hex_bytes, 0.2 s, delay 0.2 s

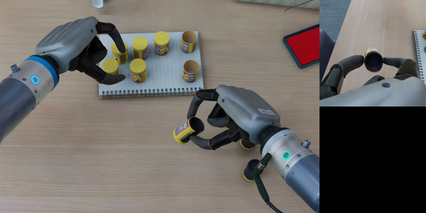R 61 742 289, -74 66 -12, -12 5 99, 30, tips 15 57 144, 12 122 144, 1 82 87, -17 76 79, -36 79 73. L -58 704 391, 86 51 -4, -2 11 99, 48, tips 12 44 143, 14 129 145, 21 79 98, 37 78 84, 54 84 80. Camera 879, 1 91 41, 100 -1 0

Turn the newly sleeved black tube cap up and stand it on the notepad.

8E188B80F7E49BC8B9BD98008008008008008008008008008008008008008008007CB7657DC81E6877AB6AD800800800800800800800800800800800800800800800
